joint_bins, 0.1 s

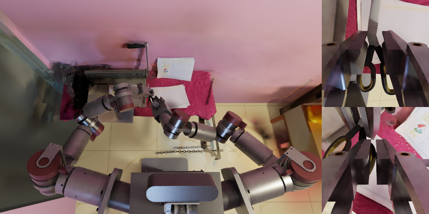R joints 163 -114 -136 -64 5 96 25, 426 70 149, 70 20 -69, 56 -76 35, 6. L joints 27 89 -42 -85 -42 98 -87, 457 106 132, 28 -29 -91, 16 -92 35, 17. Camera 21 52 1181, 33 -1 -94, 0 -100 1

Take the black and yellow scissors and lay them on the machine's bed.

128 128 128 128 128 129 128 55 128 128 128 128 128 128 128 3
